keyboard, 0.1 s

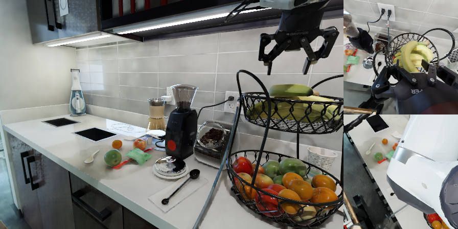R 297 -22 450, 25 82 51, 92 -3 -40, 75. Camera 381, 1 22 98, 100 -3 0

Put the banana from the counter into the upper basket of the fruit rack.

> a2 r4 s3 z13
